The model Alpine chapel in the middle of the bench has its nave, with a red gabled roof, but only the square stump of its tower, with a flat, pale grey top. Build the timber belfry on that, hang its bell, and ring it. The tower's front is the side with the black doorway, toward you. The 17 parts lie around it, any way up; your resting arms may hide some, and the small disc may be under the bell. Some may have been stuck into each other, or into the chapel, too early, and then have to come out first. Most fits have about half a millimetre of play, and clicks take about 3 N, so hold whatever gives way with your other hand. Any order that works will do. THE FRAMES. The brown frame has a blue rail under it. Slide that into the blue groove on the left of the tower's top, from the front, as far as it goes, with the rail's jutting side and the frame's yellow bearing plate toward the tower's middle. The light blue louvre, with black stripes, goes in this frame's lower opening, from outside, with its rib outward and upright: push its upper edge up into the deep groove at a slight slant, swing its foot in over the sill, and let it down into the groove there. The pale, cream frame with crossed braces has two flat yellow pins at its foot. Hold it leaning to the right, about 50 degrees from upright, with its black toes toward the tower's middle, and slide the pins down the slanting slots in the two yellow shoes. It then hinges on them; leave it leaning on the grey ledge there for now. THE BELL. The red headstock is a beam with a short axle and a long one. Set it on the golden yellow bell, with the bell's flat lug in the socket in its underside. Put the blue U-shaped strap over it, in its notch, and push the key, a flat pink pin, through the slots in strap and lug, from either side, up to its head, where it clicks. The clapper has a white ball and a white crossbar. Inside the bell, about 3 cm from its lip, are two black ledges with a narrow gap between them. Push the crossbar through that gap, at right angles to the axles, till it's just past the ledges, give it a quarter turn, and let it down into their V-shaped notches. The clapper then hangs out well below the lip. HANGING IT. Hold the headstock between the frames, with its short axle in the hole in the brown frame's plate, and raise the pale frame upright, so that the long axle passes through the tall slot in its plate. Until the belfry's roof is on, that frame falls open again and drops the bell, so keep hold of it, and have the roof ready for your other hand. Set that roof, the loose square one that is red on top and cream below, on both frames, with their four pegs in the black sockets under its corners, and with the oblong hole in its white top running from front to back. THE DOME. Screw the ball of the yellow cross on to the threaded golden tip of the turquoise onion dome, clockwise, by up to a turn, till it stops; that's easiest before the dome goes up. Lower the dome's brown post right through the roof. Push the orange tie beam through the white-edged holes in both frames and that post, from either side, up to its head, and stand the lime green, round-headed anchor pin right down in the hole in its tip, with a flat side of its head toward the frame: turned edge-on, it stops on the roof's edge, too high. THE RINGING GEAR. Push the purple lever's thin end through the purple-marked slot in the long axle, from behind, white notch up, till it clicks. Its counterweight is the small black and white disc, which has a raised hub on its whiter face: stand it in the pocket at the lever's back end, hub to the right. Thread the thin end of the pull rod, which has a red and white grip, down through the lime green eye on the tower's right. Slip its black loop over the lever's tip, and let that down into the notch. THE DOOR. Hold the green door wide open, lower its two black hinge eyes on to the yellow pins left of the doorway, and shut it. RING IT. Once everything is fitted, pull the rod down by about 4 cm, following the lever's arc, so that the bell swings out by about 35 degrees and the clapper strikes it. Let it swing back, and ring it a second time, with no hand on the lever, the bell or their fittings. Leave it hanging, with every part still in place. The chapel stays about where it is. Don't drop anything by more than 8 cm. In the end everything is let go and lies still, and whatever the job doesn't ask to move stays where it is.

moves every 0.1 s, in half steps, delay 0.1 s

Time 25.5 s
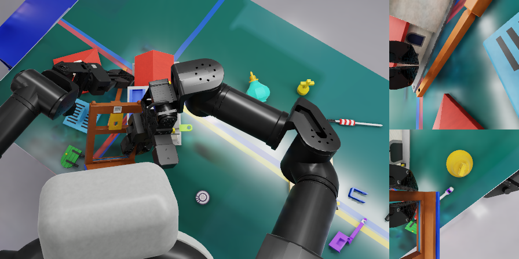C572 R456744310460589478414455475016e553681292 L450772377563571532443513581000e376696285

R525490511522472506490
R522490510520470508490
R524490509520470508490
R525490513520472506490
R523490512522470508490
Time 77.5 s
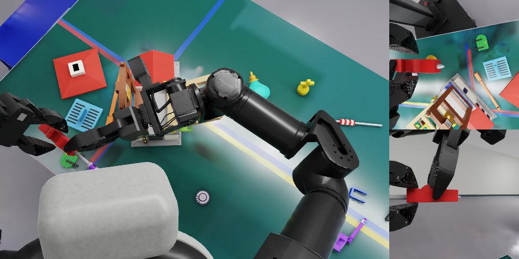C572 R430693300407518468513598518024e560685286 L425695307532595501563478574029e343617248

L500500500498500500472
L500500498500500500479
L500500498500500500479
L500500500500500500479
hold
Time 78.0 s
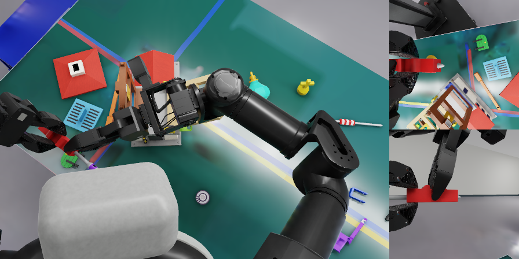C572 R430693300407518468513598518024e560685286 L425695307532595501563478574022e343617248

hold
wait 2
R500500502500500500514
R500500500500500500512
R500500500500500500510
hold
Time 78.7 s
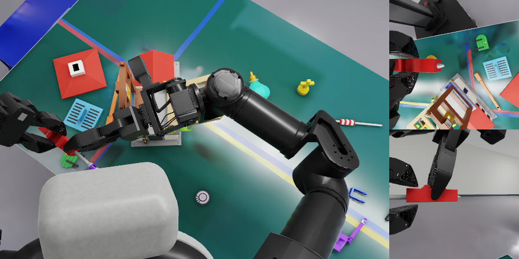C572 R430693300407518468513598517034e560684286 L425695307532595501563478574022e343617249

hold
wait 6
R526494509
R551490518
R569492527505508493500
R573496520507512484500
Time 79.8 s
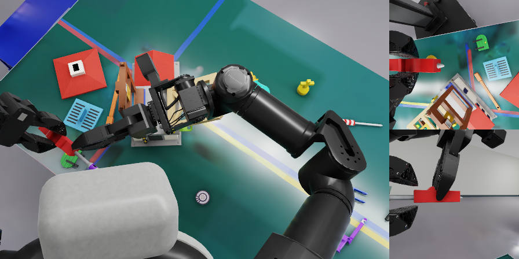C572 R440692303407522470517597518034e567681283 L425695307532595501563478574022e343617249

R569496509509510482500
R568498505509508482500
R572502502511510482500
R574502503510512480500
R573502500510510480500
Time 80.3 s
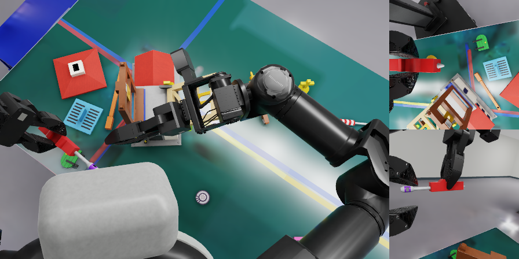C572 R456692304410538480533592523034e580672275 L425695307532595501563478574022e343617249

R573502500510510480500
R571502500510512480500
R572502502510512480500
R573502500510510480500
R573502500508510480500
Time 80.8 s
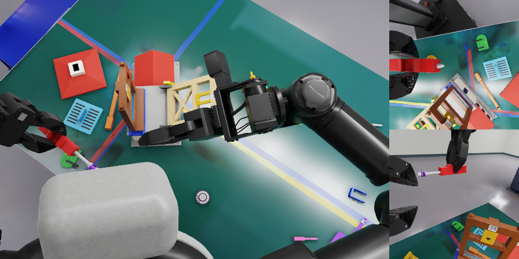C572 R474693304417555492551582526034e591662263 L425695307532595501563478574022e343617249

R573502500508512480500
R575502499510512480500
R573502498510510480500
R573502500510510480500
R575502499510512480500
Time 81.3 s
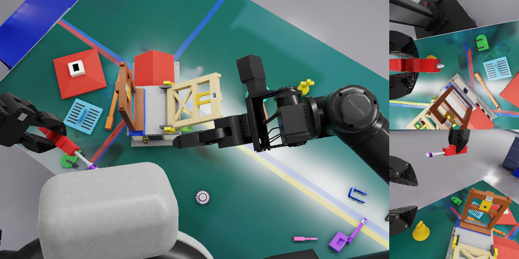C572 R495694303429570505568568527034e598652248 L425695307532595501563478574022e343617249

R573502500510512480500
R573502498510510480500
R573502500510510480500
R574502501510512480500
R575502499508512480500
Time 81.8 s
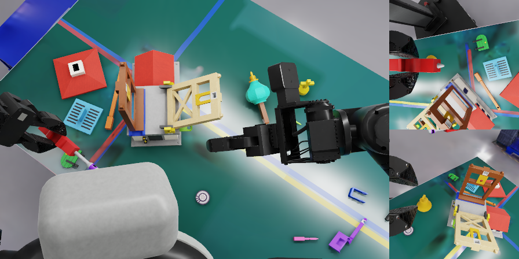C572 R511694303442579517580554525034e600646236 L425695307532595501563478574022e343617249

R577502499508512480500
R575502499510512480500
R573502500510512480500
R573502498510510478500
R569500498508510480500
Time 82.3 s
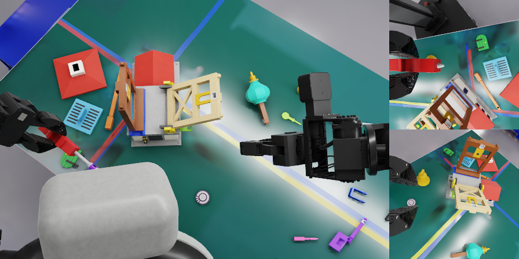C572 R531695302460587529592535519034e600639222 L425695307532595501563478574022e343617249

R545500499506506489500e493474467
R537500501504506491500e492474471
R536504497504506489500
R535502499504506489500
R528500498503504493500
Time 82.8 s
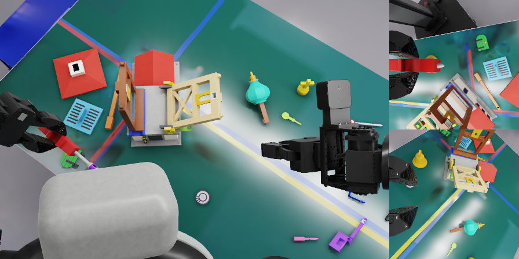C572 R540695302469589534595527516034e598635215 L425695307532595501563478574022e343617249

R524500499503504493500
R520500500501504496500
R516502499501502496500
R516502501501502496500
R514500499501502496500
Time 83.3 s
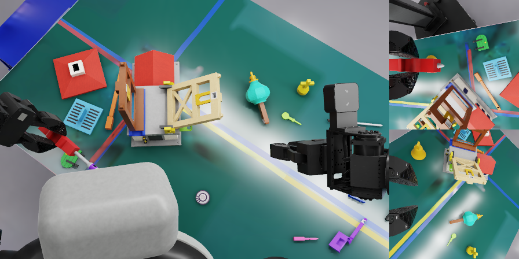C572 R544695302474589536596523515034e597634213 L425695307532595501563478574022e343617249

R514500499501502496500
R514500499
R508500500
hold
hold
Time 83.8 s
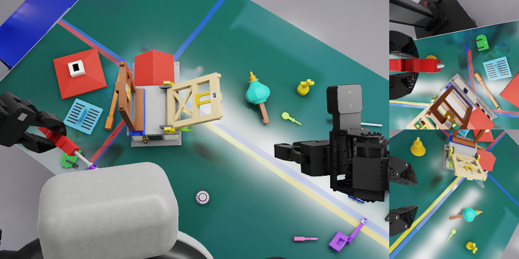C572 R546695302475590537597521514034e597634212 L425695307532595501563478574022e343616249

hold
L502500500498498500490e502496502
L508504500495494497490e509482504
L517508505495490495490e520464510
L526514505491484496490e533448520
L534522507489480494490e546436534
L543532512489478496490e560428547
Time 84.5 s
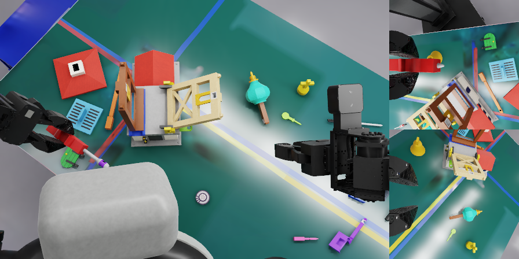C572 R547695302475590537597521514034e597634212 L432697308538592499553479582022e350608254

L551544512487476498490e576428564
L559558511488474500490e590436582
L562574506486474503490e603450596
L567588497487476507490e615468607
L571600486488478511490e623488612
